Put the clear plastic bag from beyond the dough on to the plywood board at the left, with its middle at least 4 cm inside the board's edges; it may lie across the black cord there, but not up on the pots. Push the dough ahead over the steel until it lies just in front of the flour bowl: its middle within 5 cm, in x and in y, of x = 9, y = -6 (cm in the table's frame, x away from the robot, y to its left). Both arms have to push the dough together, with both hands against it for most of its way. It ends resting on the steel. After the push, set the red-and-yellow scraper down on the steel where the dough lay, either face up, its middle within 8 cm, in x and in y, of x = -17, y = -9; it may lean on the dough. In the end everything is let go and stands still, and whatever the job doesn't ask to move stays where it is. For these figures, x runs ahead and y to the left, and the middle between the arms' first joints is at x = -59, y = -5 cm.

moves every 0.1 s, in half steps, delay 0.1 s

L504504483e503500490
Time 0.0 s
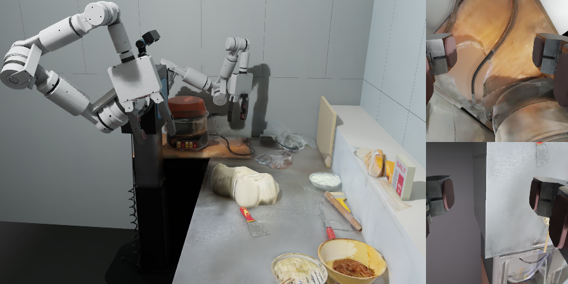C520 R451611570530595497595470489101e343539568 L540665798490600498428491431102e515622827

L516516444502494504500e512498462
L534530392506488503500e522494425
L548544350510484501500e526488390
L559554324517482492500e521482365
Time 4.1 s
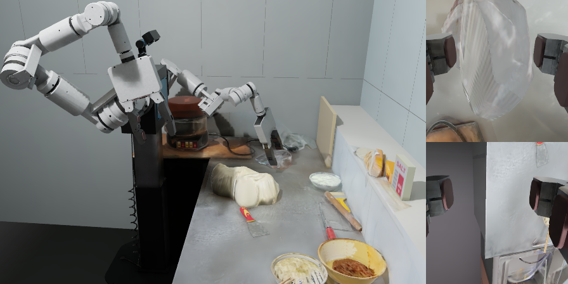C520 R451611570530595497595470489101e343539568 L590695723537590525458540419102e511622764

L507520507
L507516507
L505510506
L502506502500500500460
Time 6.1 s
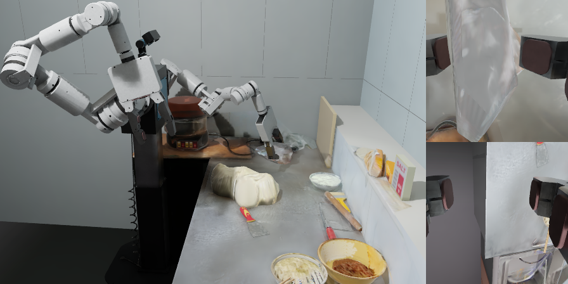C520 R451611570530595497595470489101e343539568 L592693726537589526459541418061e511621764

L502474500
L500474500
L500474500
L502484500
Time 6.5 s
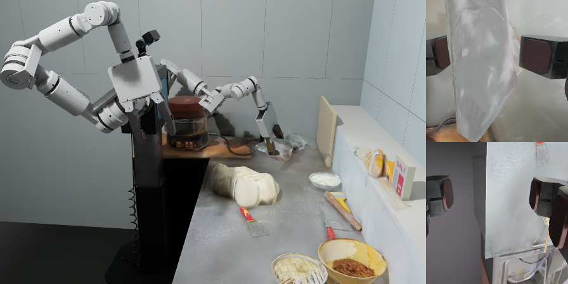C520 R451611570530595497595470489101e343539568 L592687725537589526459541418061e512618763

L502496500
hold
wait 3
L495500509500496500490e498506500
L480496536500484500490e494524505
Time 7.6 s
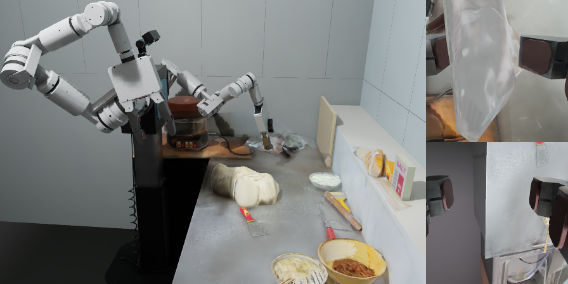C520 R451611570530595497595470489101e343539568 L581684744530589535483541410061e509628764

L372514651498428502490e465578514
L368518633498434504490e465568514
L383518602500446504490e471554511
L422514559500466504490e481532506
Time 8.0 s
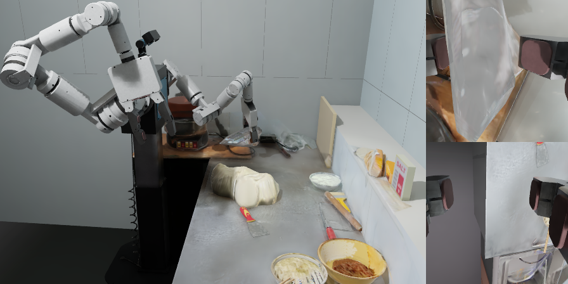C520 R451611570530595497595470489101e343539568 L555686774509589544528540413060e503642767

L470506521500488502490e492512503
L494502503
hold
hold
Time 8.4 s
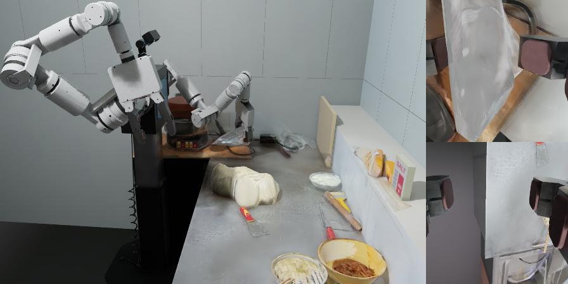C520 R451611570530595497595470489101e343539568 L548688779503589545537540416060e501646768

hold
L500512500
L500522500
L500528500
L500528500e500512522
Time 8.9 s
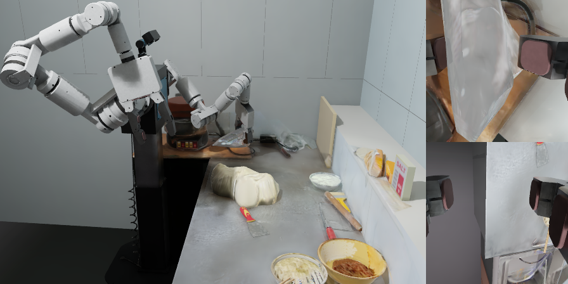C520 R451611570530595497595470489101e343539568 L548690779503590544537540416060e500648769

L498528502e503512526
L500526504
L500520500
L500512500
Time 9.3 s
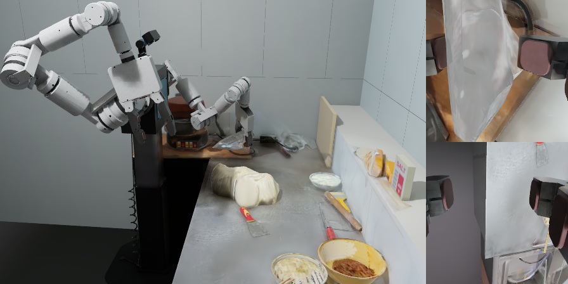C520 R451611570530595497595470489101e343539568 L549695779504589545536541416059e500650772

L498508500498496500540e508498517
L500498498500498500540e514492519
L502496500500498498540
L500498500500500500514
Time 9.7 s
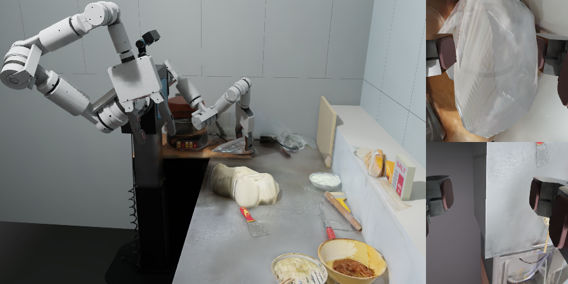C520 R451611570530595497595470489101e343539568 L549696779503590544537540416088e501650774

L500496498500500500523
L500494498500500500505
L499490494e515486512
L499484492e520482514
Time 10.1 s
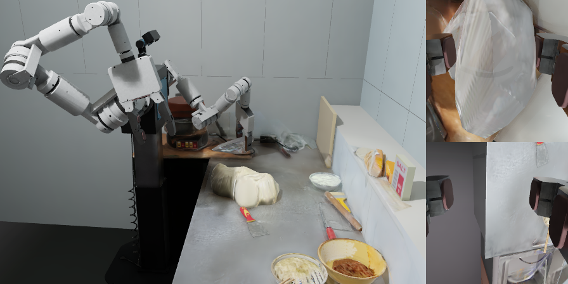C520 R451611570530595497595470489101e343539568 L549695778503590544537540416101e502649774

L503476494
L501474488
L499484492
L501484492
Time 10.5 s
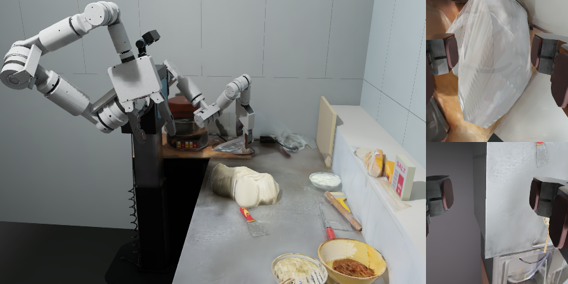C520 R451611570530595497595470489101e343539568 L549691777503590544537540416101e504645775

L499478490e517476504
L501480490e517476510
L503478494
L501476490
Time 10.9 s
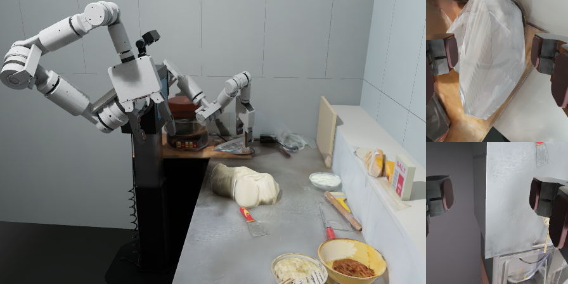C520 R451611570530595497595470489101e343539568 L548687774503590544537540416101e507642774

L499482492
L499482490
L499478488e517472506
L501480488e519472512
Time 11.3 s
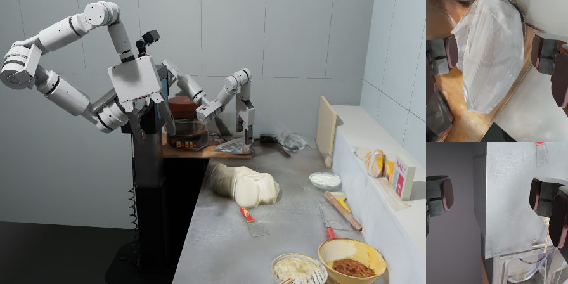C520 R451611570530595497595470489101e343539568 L548683772503590544537540416101e508638773

L503478494
L501476490
L499482492
L500492496e509486509
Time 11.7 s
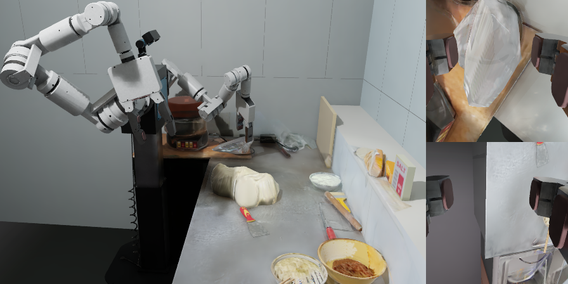C520 R451611570530595497595470489101e343539568 L548679770503590544537540416101e510634773

Le509490513
L502498504
hold
hold
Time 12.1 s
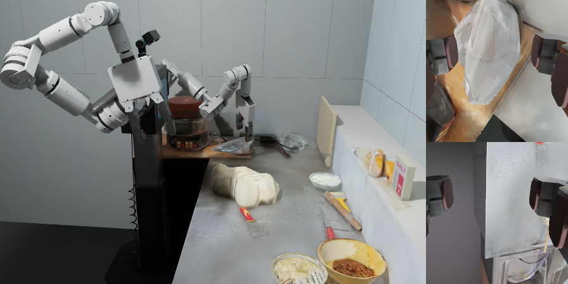C520 R451611570530595497595470489101e343539568 L548678770503590544537540416101e511632774

hold
L501504476496504500500e502494496
L497510416483514506500e502482486
L486512353469524509500e503470473
L466504319461528512500e503464470
L453494332465526514500e501466472
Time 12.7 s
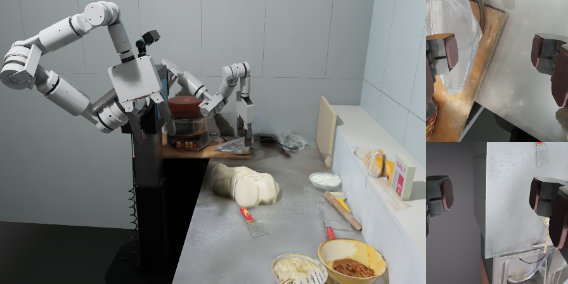C520 R451611570530595497595470489101e343539568 L546681748503596529524527407101e512628771

L462490390477518511500e500476480
L483494456490508503500e501490492
L497498492
hold
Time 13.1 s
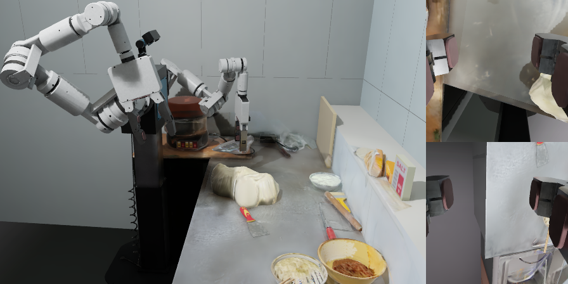C520 R451611570530595497595470489101e343539568 L540679728500599514512514402101e512624767

hold
hold
L489506475496500500500e500500498
L458520412484504502500e498504496
L411532353473510507500e495510494
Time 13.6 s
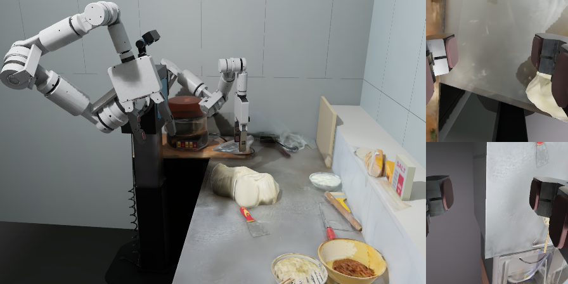C520 R451611570530595497595470489101e343539568 L538680723500599511512511401101e512624767

L367532334469514513500e493514493
L354524361474512517500e493514493
L390512416483508514500e496510496
L453504471494504505500e498504500
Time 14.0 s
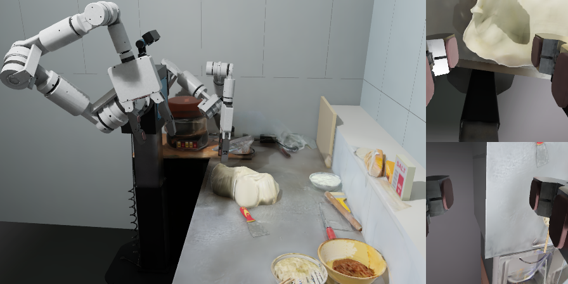C520 R451611570530595497595470489101e343539568 L512685693490599492504492400101e511626766

L491502495
hold
hold
hold
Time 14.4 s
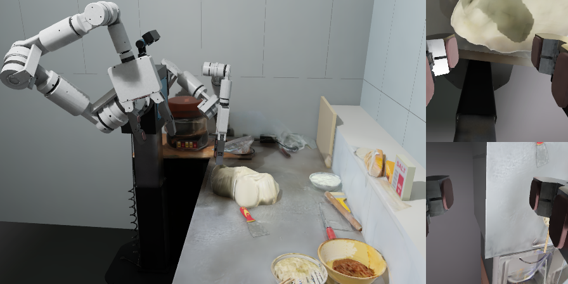C520 R451611570530595497595470489101e343539568 L508686691489599490503491400101e510628766

L468530481497494512500e492524501
L395594443494482537500e470572503
L336634420494472553500e450604504
L358608437499476544500e452586503
L433548475500490520500e476538499
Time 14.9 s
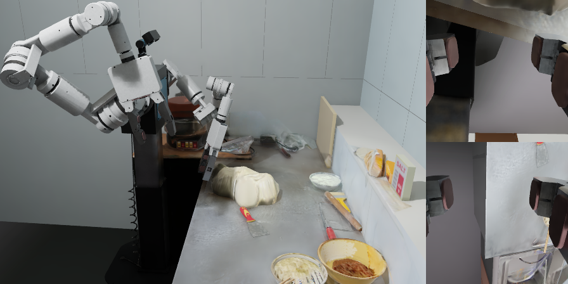C520 R451611570530595497595470489101e343539568 L486704679466593484520490403101e505639766

L485510496
hold
hold
hold
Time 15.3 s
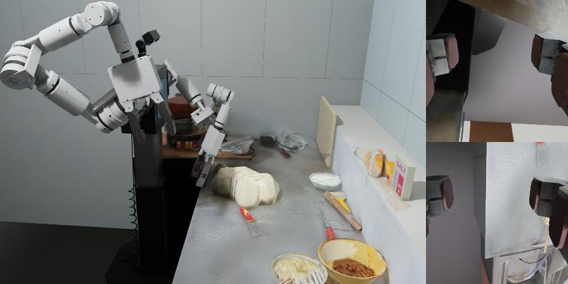C520 R451611570530595497595470489101e344539568 L481708677461591483523492403101e502644766

R504500504e504494504
R517500510502504502500e513480511
R537502522504510502500e530458521
R556506532504514504500e548440531
R571512542507518505500e569424541
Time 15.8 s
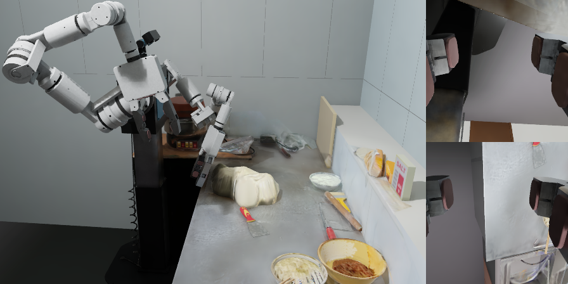C520 R457611573530595498594470484101e348533571 L481708677461591483523491403101e502644766

R584524551507522507500e590414550
R597538558507524509500e611412556
R606556565507526511500e634414562
R608578570507530511500e650426566
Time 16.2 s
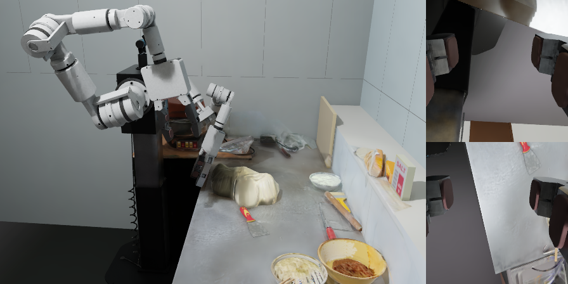C520 R477617585525597499591476466101e368517582 L481708677461591483523491403101e502644766

R607600577507532511500e665440568
R601620579508532513500e679458571
R589640581508532515500e685480572
R574658582506532515500e685502572
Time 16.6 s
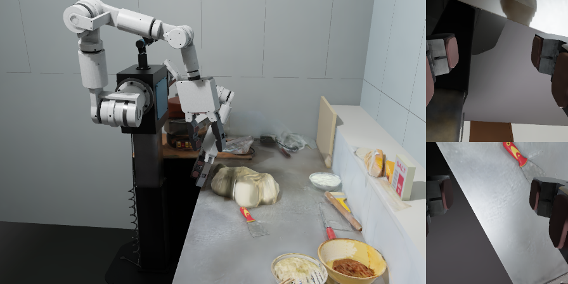C520 R500638602518598500581485443101e402506596 L481708677461591483523491403101e502644766

R551670581506532513500e675524569
R529676579504530514500e662540566
R506674572502528514500e650556564
R490666570502526514500e631564560
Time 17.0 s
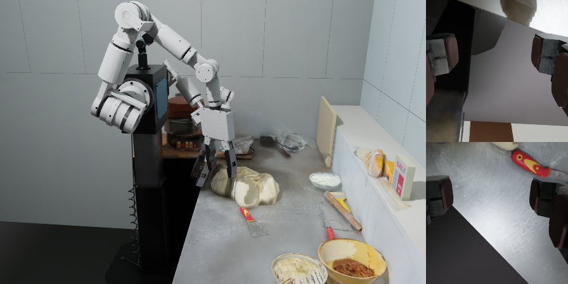C520 R512672618510600501565494424101e437511610 L481708677461591483523491403101e502644766

R476650559502524514500e611568554
R468630552501520512500e588564547
R466604540499518508500e564554537
R471576529499512506500e545542527
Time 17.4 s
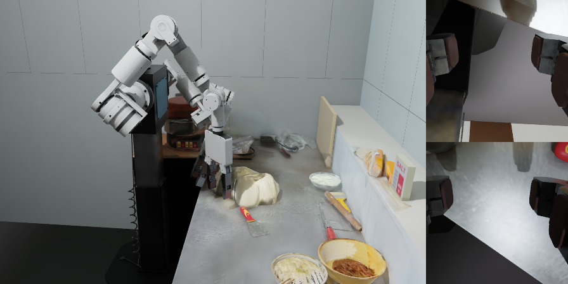C520 R508701630502600501551500414101e458523620 L481708677461591483523491403101e502644766

R480544518500506504500e526524515
R491516507e509508505
hold
hold
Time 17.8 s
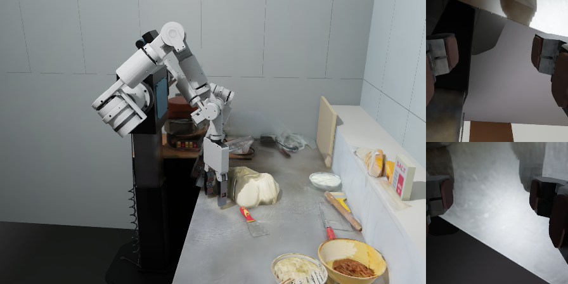C520 R504710634499600501547501412101e464529623 L481708677461591483523491403101e502644766

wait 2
R504510502500500500460 L504510502500500500460
R506518503500500500460 L508518501500500500460
R509520505500500500471 L510520503500500500465
R509518505500500500460e522514483 L512518503500500500464
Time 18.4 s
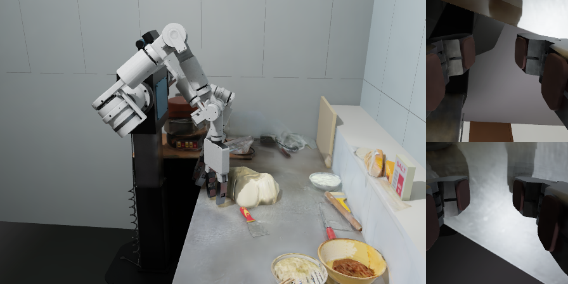C520 R505712634499600501547501412041e466530623 L482710677461591482523491403044e502644767

R511514507e522514481 L514514502
R515512510 L517512504
R519508512 L521508506
R521504512 L525504505
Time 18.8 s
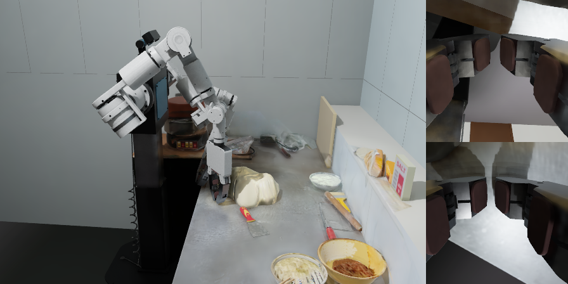C520 R508714636500600501547501412021e469533621 L485713677461591483523491403022e502645768

R523500511e513510494 L527498503e515480504
R523496511e513508489 L527494503e517476504
R524494515 L529494507
R522492514 L527494507
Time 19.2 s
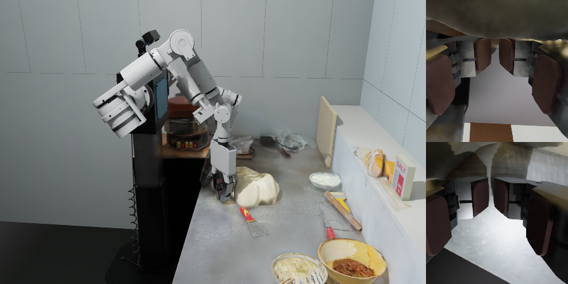C520 R513714638499600500547500412021e471535622 L490713678461591483523491403021e505642769

R517494510 L523494506
R519496508500504498500 L523494508500502498500
R521496508500506498500e509506489 L527496511500504496500
R500500500500500500500 L500500500500500500500
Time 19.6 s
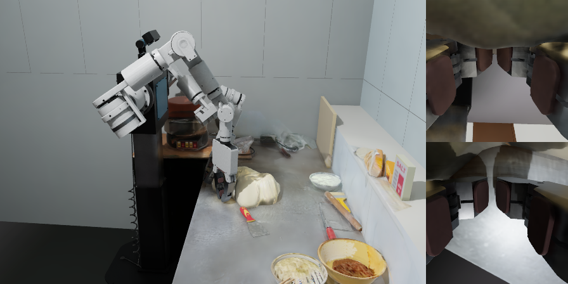C520 R514714639498600500546501411022e472536622 L494711679461591483520490403020e506639769

R500500500500500500500 L500500500500500500500
R502498502 L504500502
hold
R493500495 L490502497
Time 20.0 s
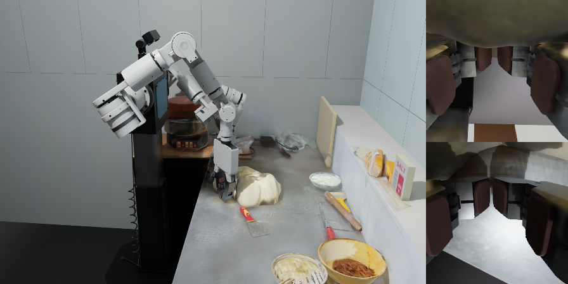C520 R515714639499600500545501411021e473536620 L495711680462591483520490402021e507639770

R491500493500498498500 L477504494502496500500
R491500495 L479504496
R492504497 L484504498
R489506495e506500481 L486506498
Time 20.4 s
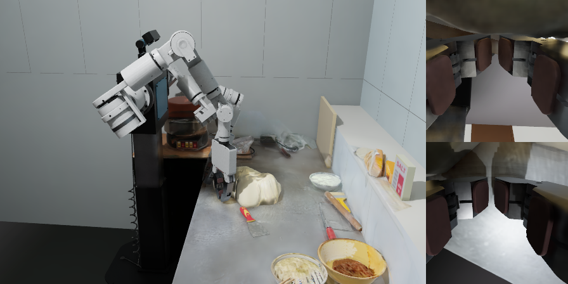C520 R513714638500600500545500411022e472535619 L493712679462591483522491403021e506640769

R487508495e508502479 L488508497
R492508497 L490508497
R504502504 L506502501
R519494510 L521496506
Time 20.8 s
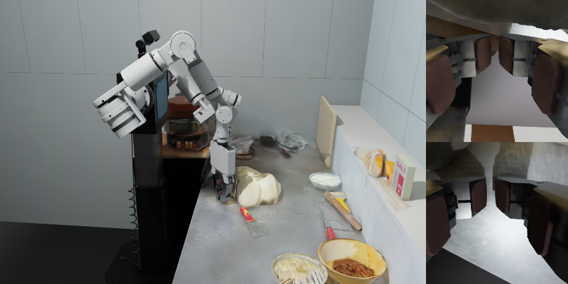C520 R512715637500600500545500411023e473535617 L491713679462591483522491403021e505641769

R519494508 L521496504
R517496508 L521494506
R519494510e509506493 L523492508498502498500
R519494510e509506491 L523492506
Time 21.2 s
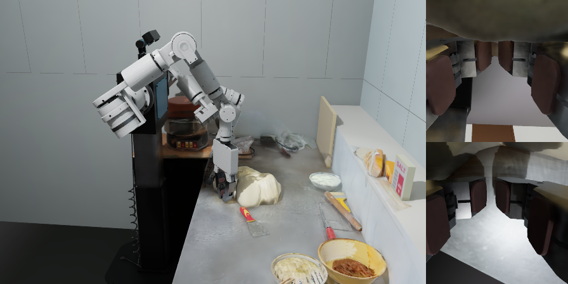C520 R515714639500600500545500411022e474536618 L494712679462591483521490403020e506640770

R517496510500504500500 L525496509500502498500
R521496510500506498500 L527496511500502496500
R521496510500506498500 L527496511498502496500
R519494510 L527496511498504496500
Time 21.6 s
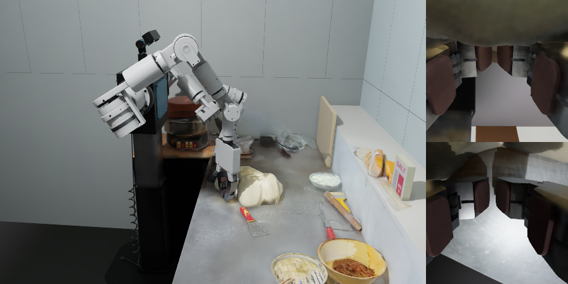C520 R518714641499600500543500410022e475537618 L499711681463591483518488402020e508638771

R521496510500504500500e509506491 L527496511
R521496510500506498500e511508489 L527494511500502496500
R521494512502506498500 L527494511498504496500
R521494510 L529496511498504496500e514484515
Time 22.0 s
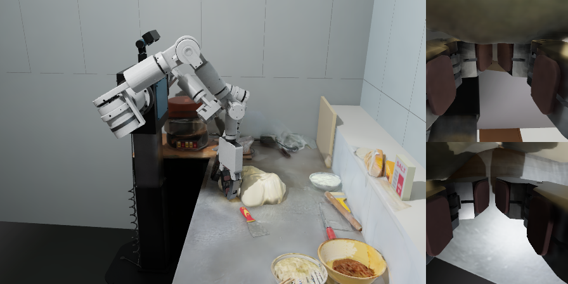C520 R521713642499600499540500408022e477539618 L504710684465592482514487402020e509636773

R521496510500504498500 L529496511500502496500e513482513
R521496508500506498500 L530496513500502496500
R521496508500506500500 L527496511498504496500
R521496510500506498500 L527496511500504496500
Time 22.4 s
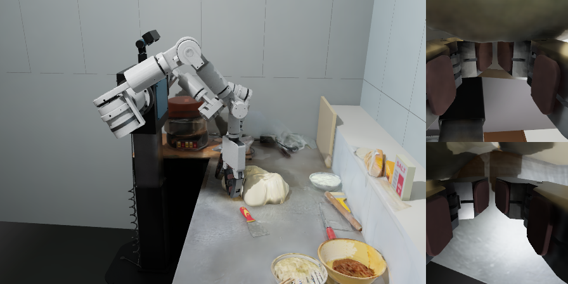C520 R525712644500600500537500407022e477540618 L509709686467593482511485402020e511633775

R519496510e509508493 L527496511500504496500
R519496508500504500500e511508489 L529496511498502496500
R521494512502506500500 L529496511498502496500
R521496510500506498500 L528496513500504496500
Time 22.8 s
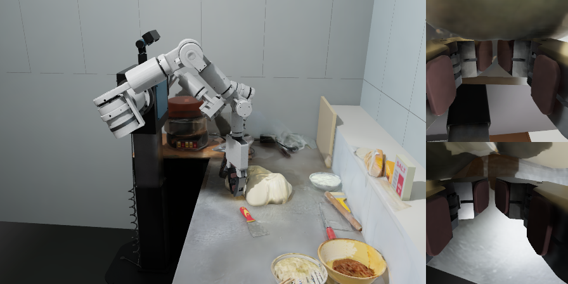C520 R529711646500600499534499406022e479542618 L515709688469593482507483402020e513632776

R521496510 L527494511500504496500
R519496510500504498500e509508493 L527496511500502496500
R519496508502506498500e511508489 L527496511498502496500
R519496510502506500500 L529496511498504496500
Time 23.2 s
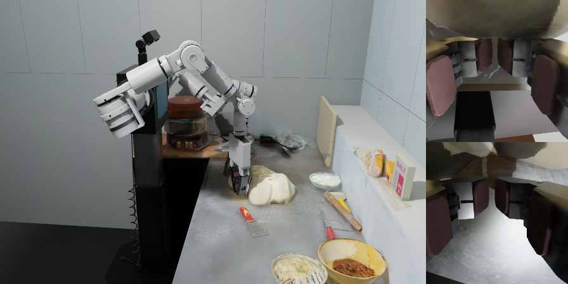C520 R533711648501600499531499405022e480543619 L520708690471594482503482402020e514629778

R521494508 L529494511500504496500
R521496508500504498500 L527494509500502496500
R521496510500506498500 L527496511498502496500
R519496510e511512493 L527496511498504496500
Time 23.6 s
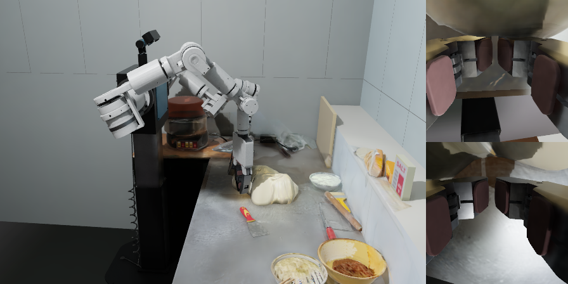C520 R537709649502600500527499404022e481545619 L525707692473594482500481402020e515627779

R521496508500504498500e513512489 L527496511500504496500
R521494512502506498500 L529494511500504496500
R519496510502506500500 L527494511500504496500
R521496510500506500500 L527496511500502496500
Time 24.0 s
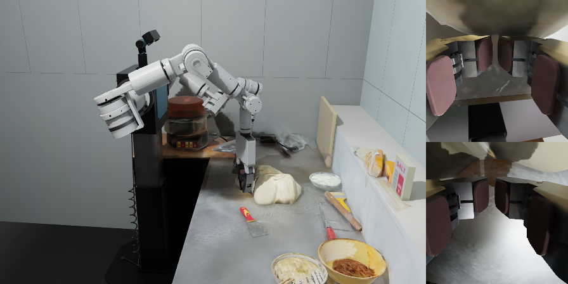C520 R541709651502600499524499403022e483547619 L531706695474595482496480402020e516625780

R521496510 L527496511498502496500
R521496508500504498500 L527496511498504496500
R519494508500506498500e509508491 L527496511500504496500
R519494508500506498500e511512491 L527496511500504496500
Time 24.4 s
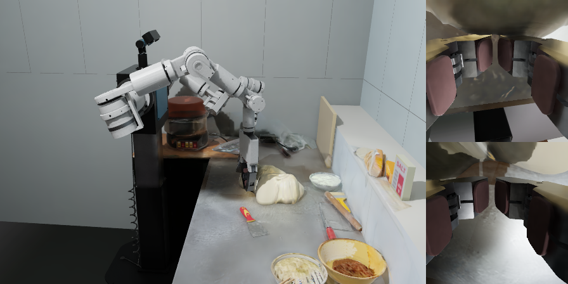C520 R544708653503600499520498402022e484549620 L536705697476595481492479403020e517624782

R519496512 L527496509500504496500
R519496510502504500500 L527496511500502496500
R519496510502506498500 L527496511498502496500e500498502
R519496508500506498500 L525496511498504496500
